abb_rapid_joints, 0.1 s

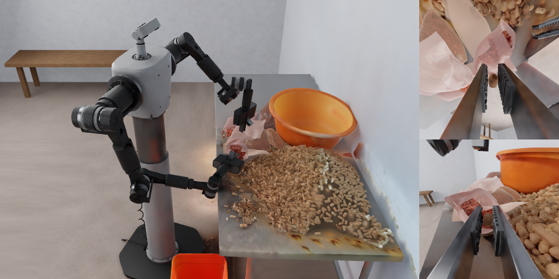R joints -83 100 72 -67 82 63 -102, 441 124 88, 10 99 -11, 100 -10 0, 12. L joints -129 -80 148 -110 -48 122 -53, 439 236 183, -9 4 -99, -39 -92 0, 12. Camera 865 -1475 1314, -28 78 -56, 94 34 0
T_ROB_R: MoveAbsJ [-83.4,99.6,72.3,-67.1,82.4,63.2,-101.8], vmax, fine, tool0;
T_ROB_R: g_MoveTo 12.5;
T_ROB_L: MoveAbsJ [-128.8,-80.4,148.4,-109.9,-48.2,121.5,-52.6], vmax, fine, tool0;
T_ROB_L: g_MoveTo 12.5;

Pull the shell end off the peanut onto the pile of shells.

T_ROB_R: MoveAbsJ [-82.9,98.9,71.0,-66.9,83.0,62.1,-101.5], vmax, fine, tool0;
T_ROB_R: g_MoveTo 8.6;
T_ROB_L: MoveAbsJ [-128.0,-80.3,147.2,-111.3,-47.5,123.3,-48.0], vmax, fine, tool0;
T_ROB_L: g_MoveTo 10.1;
